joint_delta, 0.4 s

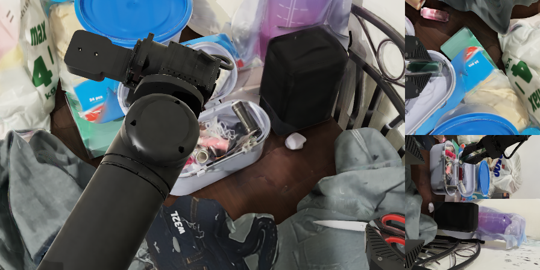R joints 50 -10 -5 -148 -10 16 3, 376 -228 145, 96 15 -24, 16 -99 1, 108. L joints -59 3 -53 -62 112 -10 78, 666 9 99, 47 1 -88, 72 -58 38, 18. Camera 95 123 782, 57 -20 -79, -32 -95 0

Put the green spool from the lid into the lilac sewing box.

L488522471454521475521494
